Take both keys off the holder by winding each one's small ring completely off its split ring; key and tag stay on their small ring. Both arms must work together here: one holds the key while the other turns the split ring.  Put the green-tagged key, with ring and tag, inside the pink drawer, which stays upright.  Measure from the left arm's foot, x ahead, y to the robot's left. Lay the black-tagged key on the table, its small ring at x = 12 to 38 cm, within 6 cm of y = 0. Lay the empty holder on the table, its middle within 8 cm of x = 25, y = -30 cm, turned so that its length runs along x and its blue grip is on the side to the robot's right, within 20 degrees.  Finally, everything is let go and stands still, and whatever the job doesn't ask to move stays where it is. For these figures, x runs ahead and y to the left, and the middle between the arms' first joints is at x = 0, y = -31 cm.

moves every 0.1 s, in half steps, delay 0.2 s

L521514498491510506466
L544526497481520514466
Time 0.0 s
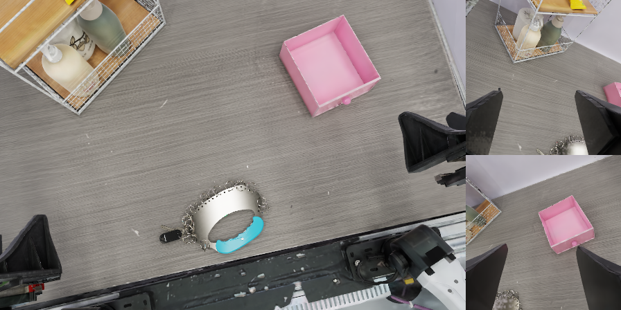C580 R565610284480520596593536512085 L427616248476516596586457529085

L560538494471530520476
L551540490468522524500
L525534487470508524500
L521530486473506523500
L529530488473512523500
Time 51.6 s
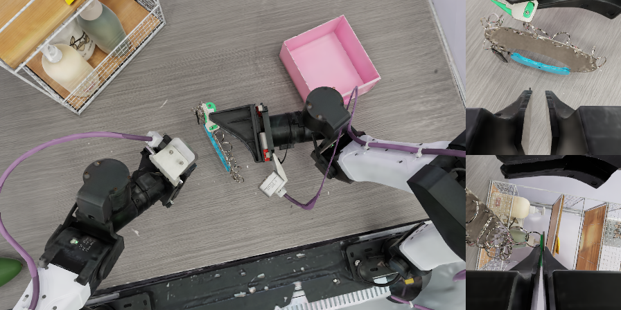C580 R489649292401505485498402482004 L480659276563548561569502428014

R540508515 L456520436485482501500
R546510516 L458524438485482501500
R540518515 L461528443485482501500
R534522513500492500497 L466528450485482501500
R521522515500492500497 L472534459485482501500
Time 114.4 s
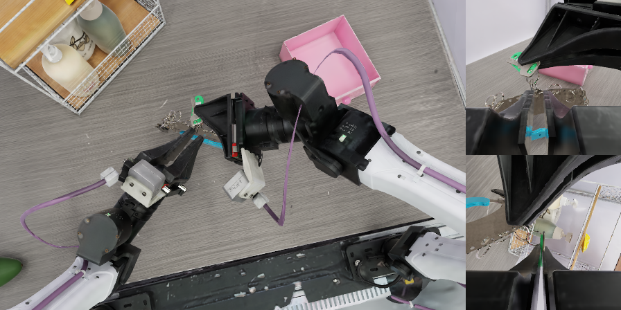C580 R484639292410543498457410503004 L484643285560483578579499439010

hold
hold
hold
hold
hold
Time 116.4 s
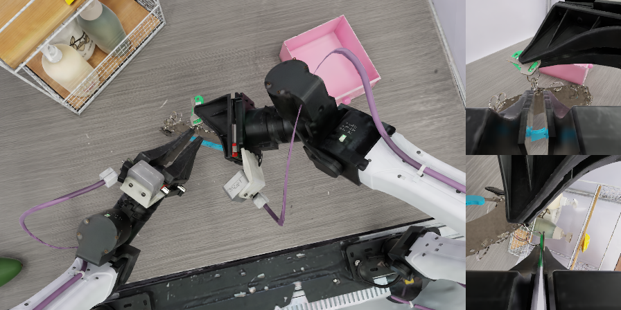C580 R484639292410543499457410503004 L484643285560483578579499439010

hold
hold
hold
hold
hold
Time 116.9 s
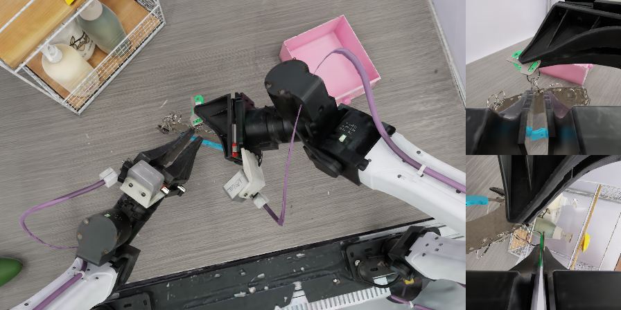C580 R484639292410543499457410503004 L484643285560483578579499439010

hold
hold
hold
hold
hold
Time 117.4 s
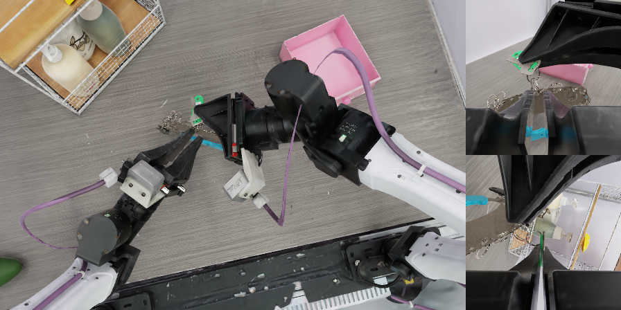C580 R484639292410543499457410503004 L484643285560483578579499439010

hold
hold
hold
hold
hold
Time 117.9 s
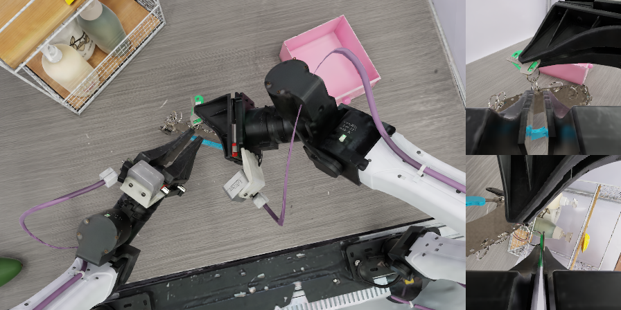C580 R484639292410543499457410503004 L484643285560483578579499439010

hold
hold
hold
hold
hold
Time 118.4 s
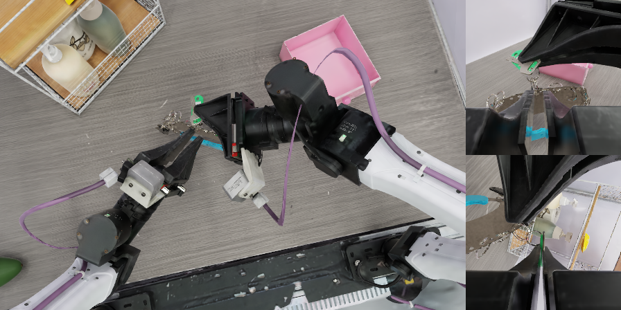C580 R484639292410543499457410503004 L484643285560483578579499439010

hold
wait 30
L500500502
L499502504502500498500
L499504506505500497500
L500502508507500495500
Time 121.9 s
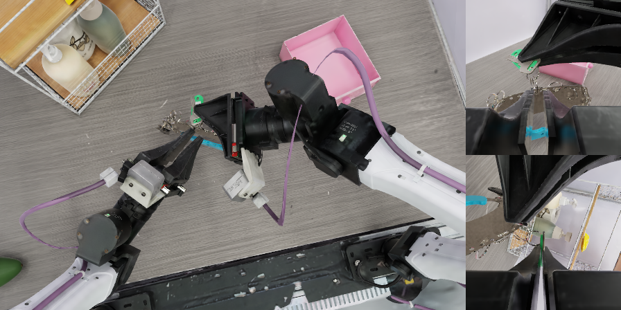C580 R484639292410543499457410503004 L484643285560483578579499439010

L499494506507500495500
L497484504509500494500
L496474501509500494500
L498474500509500494500
L498478500507500495500
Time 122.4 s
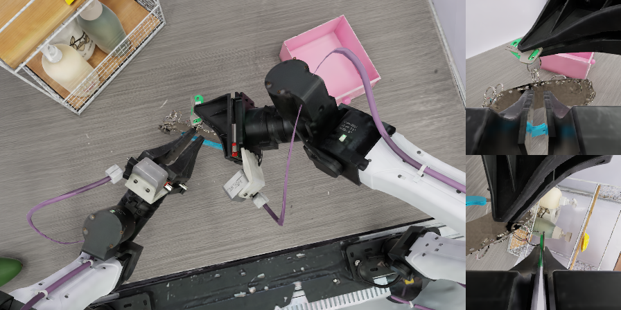C580 R484639292410543499457410503004 L484647286560484578579499439010

L500480498507502495500
L500482498507502495500
L500482498507502495500
L498482498507500495500
L500482498507500495500
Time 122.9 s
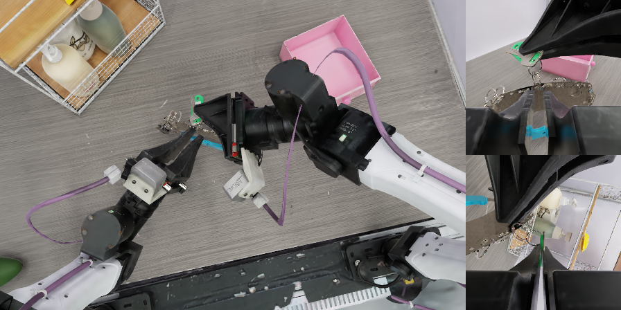C580 R484639292410543499457410503004 L484646286560483578579499439010

L498482500507500495500
L498482500507500495500
L498482500507500497500
L500484498507500497500
L500484498507500497500
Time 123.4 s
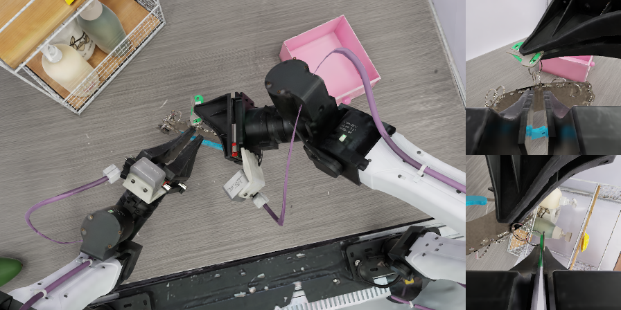C580 R484639292410543499457410503004 L484646286560483578579498439010

L500484498507500497500
L500484498507500497500
L500484498507500497500
L500484498507500497500
L500484498507500497500
L498484498507500497500
L498484500507500497500
L498484500507500497500
L500484498507500497500
L500484498507500497500
L500484498507500497500
L498484500507500497500
L498484500507500497500
L498484498507500497500
L500484498507500497500
L500482500504500499500
L502484500502500500500
L502484502499500504500
L503498505492500507500
L503520507486500509500
L503548507479500512500
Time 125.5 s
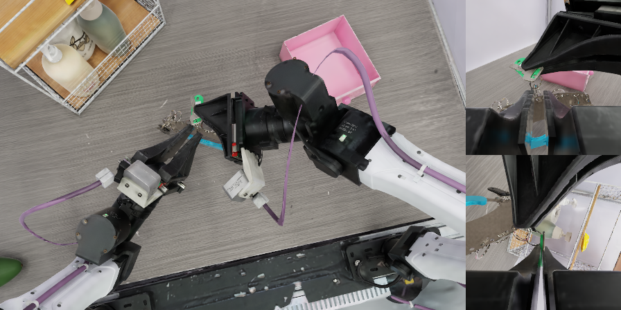C580 R484639292410543499457410503004 L484639286560476577579500439010

L504570509472500515500
L504578509470500516500
L506578509470500516500
L504578509470500516500
L504578509470500516500
L504576509470500514500
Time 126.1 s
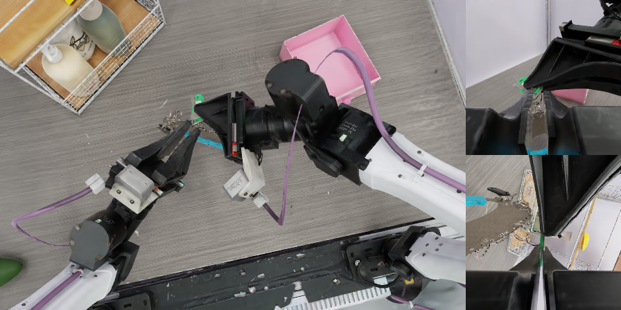C580 R484638292409542499458410503004 L484634286559471575579502439010

L504572509471500512500
L503564507473500511500
L501556506478500510500
L501542504482500508500
L502530502487500505500
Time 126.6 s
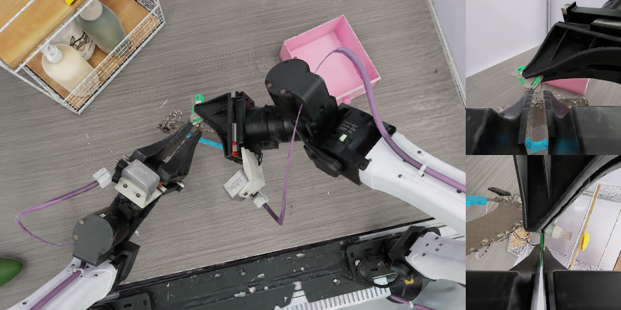C580 R484638292409542499457410503004 L484638286560477577579501439010

L502520500491500504500
L500506500
hold
L498492502
L500488500
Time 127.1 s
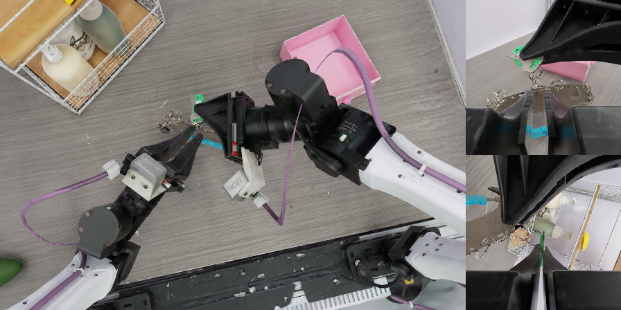C580 R484638292409542499458410503004 L484645287561487578579498439010

L500488500
L500488498
L498488500
L498490500
L498490500
L500490500
L500492500
L500492500
L500496500
hold
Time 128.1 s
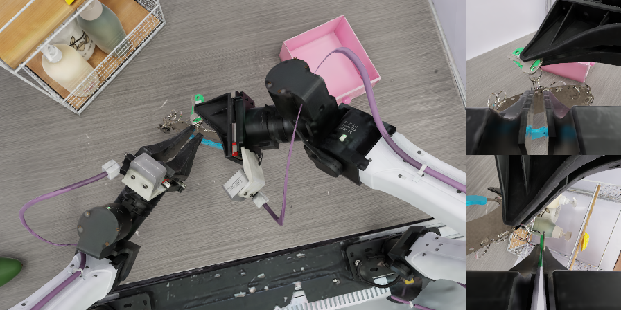C580 R484638292409542499458410503004 L484644287561486578579499439010

hold
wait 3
L500498500
L500496500
L500496502
hold
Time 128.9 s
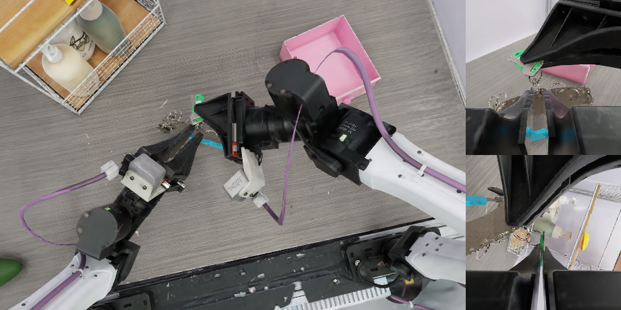C580 R484638292409542499458410503004 L484643287561485578579499439010

L502508500
L502512500
L502512500
L500512500
L500510500
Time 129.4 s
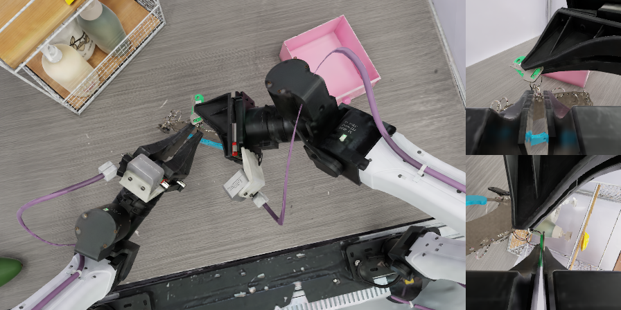C580 R484638292409542499458410503004 L484641287560483578579499439010

L500506500
hold
hold
hold
hold
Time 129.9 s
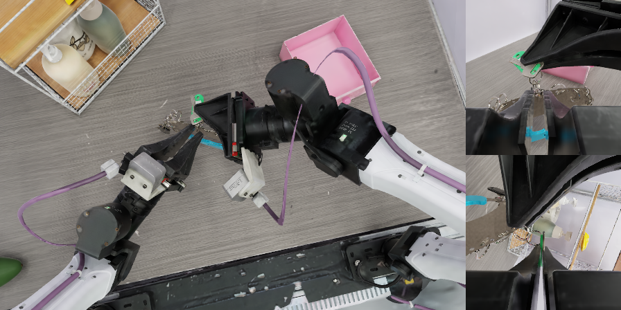C580 R484638292409542499458410503004 L484643287561486578579499439010

hold
hold
hold
hold
L500500500500500498490
L500500500500500498490
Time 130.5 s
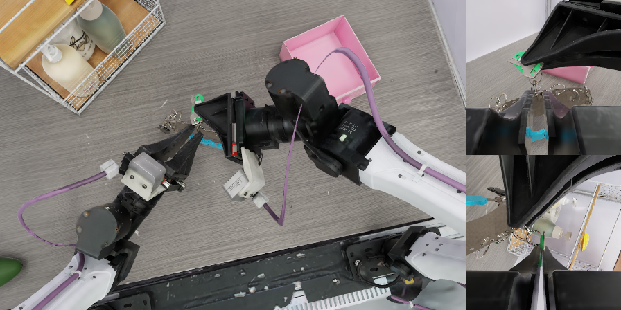C580 R484638292409542499458410503004 L484643287561486578579499439010

L500498500502500498495
hold
hold
hold
hold
hold
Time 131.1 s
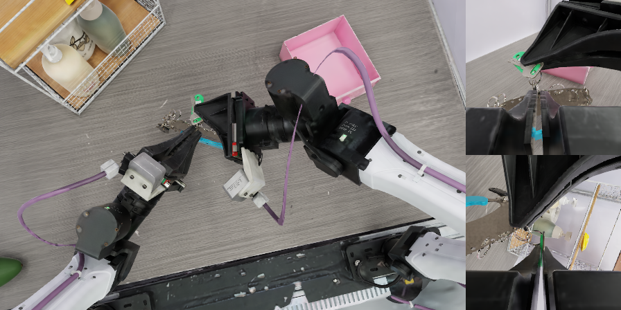C580 R484638292409542499458409503004 L484643287561485578579499439003

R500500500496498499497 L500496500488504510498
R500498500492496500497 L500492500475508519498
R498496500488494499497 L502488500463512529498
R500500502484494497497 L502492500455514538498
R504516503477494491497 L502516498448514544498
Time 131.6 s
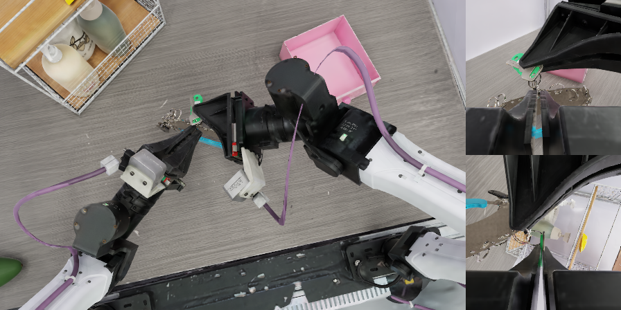C580 R484638292409542498458409503004 L485642287562488578578499438003

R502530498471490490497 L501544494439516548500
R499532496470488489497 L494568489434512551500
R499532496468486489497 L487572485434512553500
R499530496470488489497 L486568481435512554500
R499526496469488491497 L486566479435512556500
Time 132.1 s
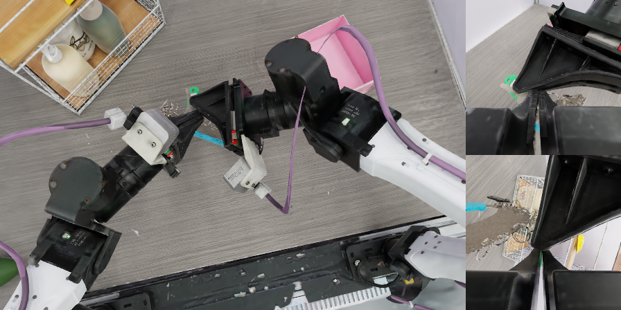C580 R483633294409540493459409506004 L487630290569511572572502431000

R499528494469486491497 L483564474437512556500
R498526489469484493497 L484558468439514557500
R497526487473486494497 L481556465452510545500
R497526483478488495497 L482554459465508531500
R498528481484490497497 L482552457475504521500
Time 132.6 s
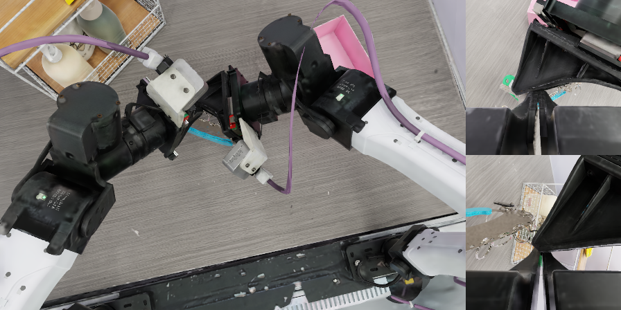C580 R482634296410542485456411514004 L487630293565546560567501426000

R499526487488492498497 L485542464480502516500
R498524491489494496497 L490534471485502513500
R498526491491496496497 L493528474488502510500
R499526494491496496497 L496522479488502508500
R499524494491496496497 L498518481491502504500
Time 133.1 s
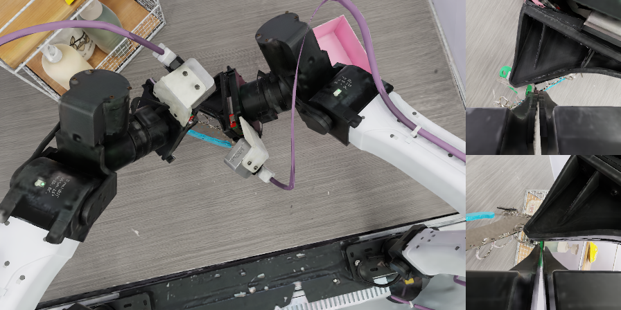C580 R482634295411541480456412517004 L485634291561559554566501425000

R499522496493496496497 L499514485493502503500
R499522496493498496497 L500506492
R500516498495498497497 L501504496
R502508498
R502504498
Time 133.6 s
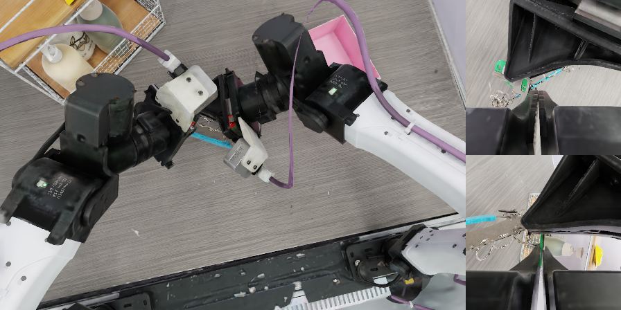C580 R481637294412541478455413519004 L485637288559563551565500424000

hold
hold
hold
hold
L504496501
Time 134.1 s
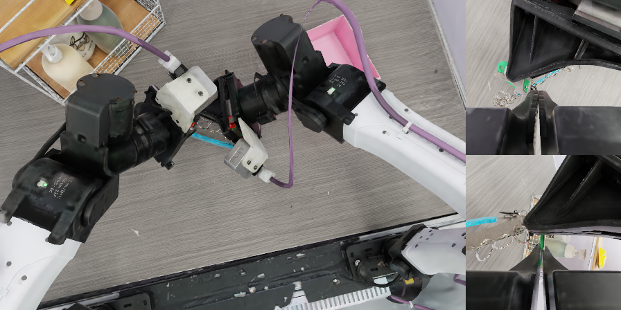C580 R481638293412541476454414520004 L485637288558564550565500424000

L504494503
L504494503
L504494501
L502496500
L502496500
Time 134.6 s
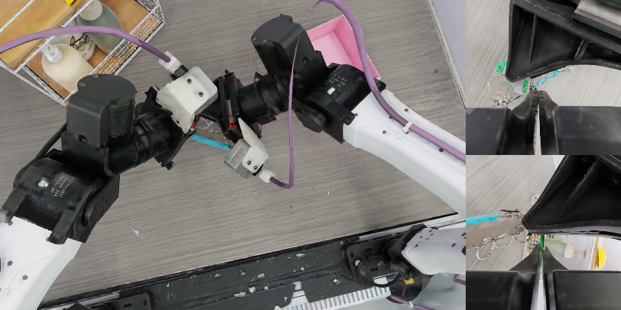C580 R481638293412541476454414520004 L485637288559564550565499424000

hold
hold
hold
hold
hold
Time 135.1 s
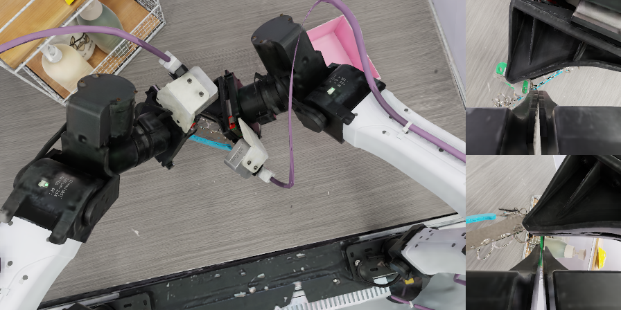C580 R481638293412542476454414520004 L485637288559563550565499424000

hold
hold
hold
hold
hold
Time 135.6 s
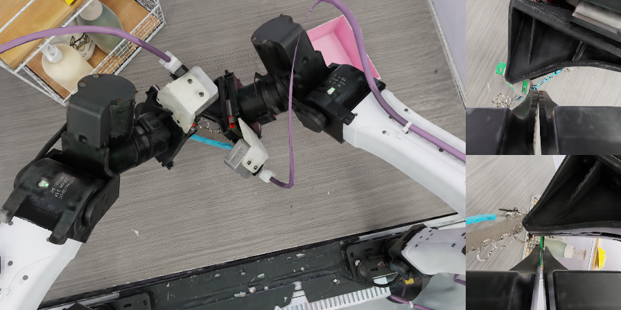C580 R481638293412542476454414520004 L485637288559563550565499424000

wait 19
L493496492503498496514
L489494483508498491512
L486494481511496488511
L485502483512496484500
L484506497515492477500
L486512507520488472500
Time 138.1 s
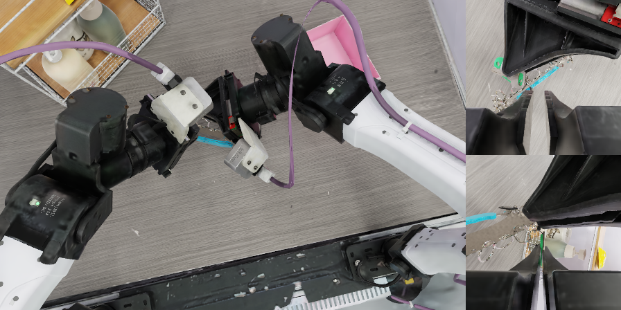C580 R481638293412542476454414520004 L484635285561559553565501424012

L483516515525484467500
L487510522530482465500
L493498525527486471500
L493492531526488475500
L493490533523488476500
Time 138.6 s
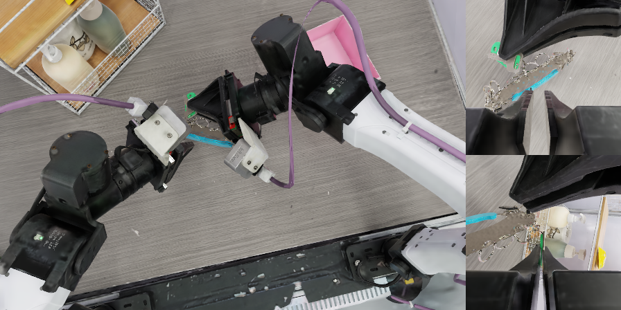C580 R481638293412542476454414520004 L482640282565544562569500428012

L488502528521488478500
L487508522519488479500
L488502520514490484500
L490496516511492488500
L488494516508492491500
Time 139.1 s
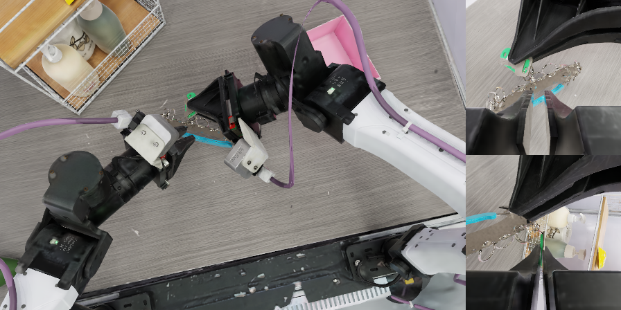C580 R481638293412542476454414520004 L482640285566530569572500431012

L487504512503494495500
L486512507498494498500
L486516507496494499500
L489516504496494499500
L493514503
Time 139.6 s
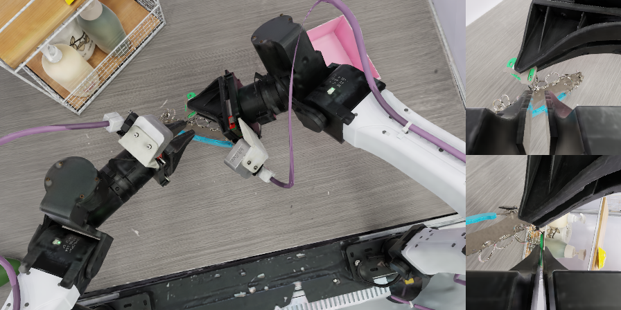C580 R481638293412542476454414520004 L482638287566522572573500432012

L495512503
L497506504
L497504504
L499504504
L500504502
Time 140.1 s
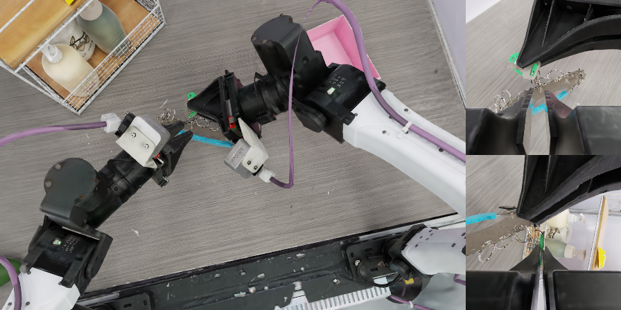C580 R481638293412542476454414520004 L481639287566522572574499433012

L500504500
hold
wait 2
L504504501509496494500
L506506501519492486500
L506508501527488479500
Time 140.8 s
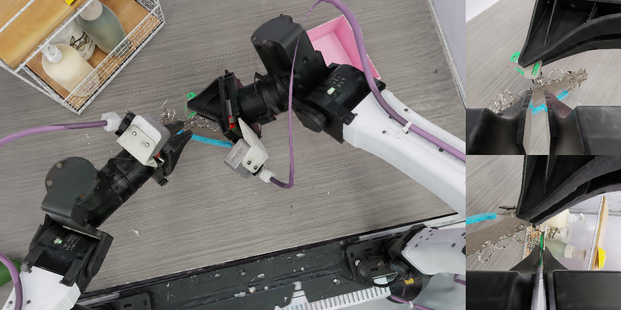C580 R481638293412542476454414520004 L481640287565522573575499434012

L509498504534486474500
L514476509541486470500
L514458511545484469500
L512450513543488472500
L510444510538492475500
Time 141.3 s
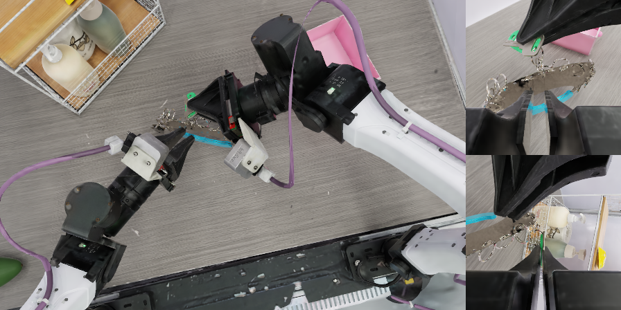C580 R481638293412542476454414520004 L480648287561512578579498439012

L508444510533496478500
L509452506528498481500
L510464500521500488500
L509472498514502491500
L507474495511502494500
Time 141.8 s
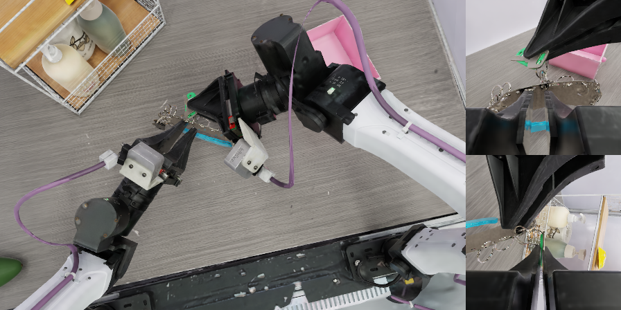C580 R481638293412542476454414520004 L481645290556491582583499444012

L507478495509502496500
L507486495505502497500
L507494495
L507498495
L505500497
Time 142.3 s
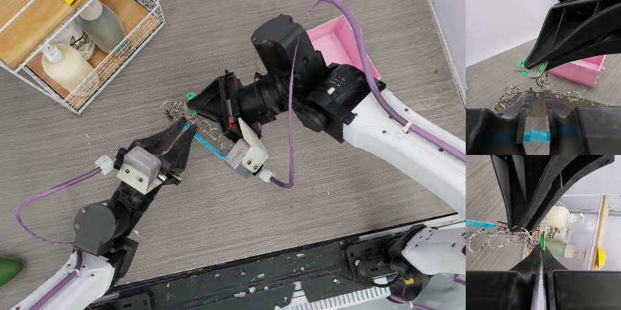C580 R481638293412541476454414520004 L482641290556485582583499444012

hold
hold
hold
hold
hold
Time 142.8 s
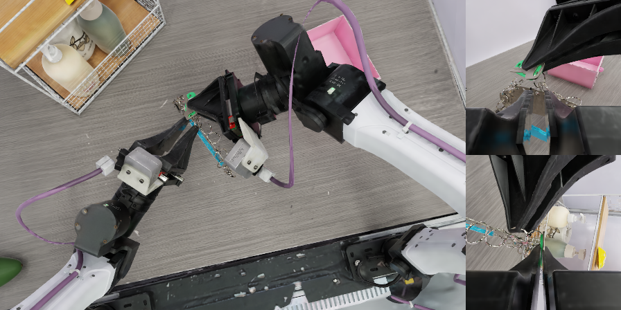C580 R481638293412541476454414520004 L482641289556485581582499443012

hold
hold
hold
hold
hold
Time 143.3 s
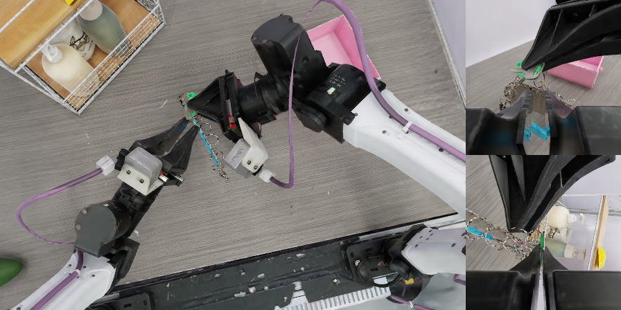C580 R481638293412541476454414520004 L482641289556485581582499443012

hold
hold
hold
hold
hold
